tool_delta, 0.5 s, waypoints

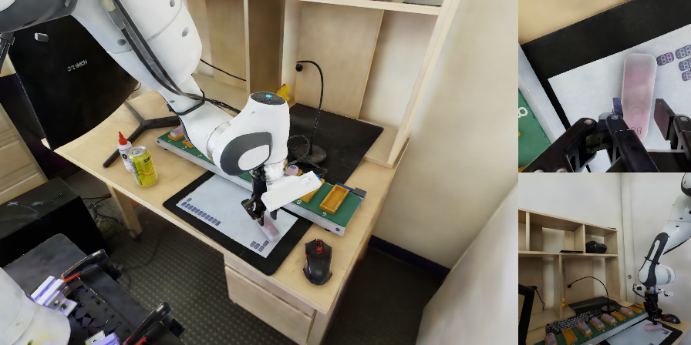R 16 585 513, 1 100 0, -85 1 -53, 36. Camera 632, -1 64 77, 100 1 0

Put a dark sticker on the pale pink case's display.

R517556495498500457501
